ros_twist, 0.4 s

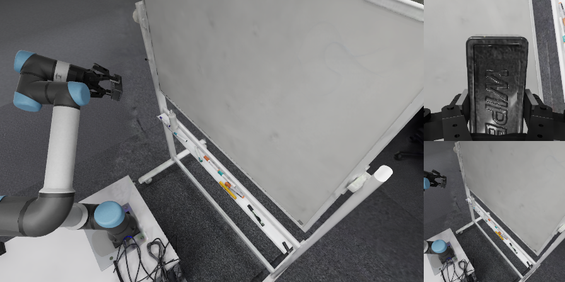R 263 217 664, 78 -36 -52, -54 4 -84, 46. Camera 121 -620 1300, 36 49 -79, 80 -59 0

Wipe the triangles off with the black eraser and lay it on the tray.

twist: {linear: {x: -0.115, y: -0.064, z: -0.247}, angular: {x: -0.27, y: 0.24, z: 0.23}}
gripper: {position: 0.006}
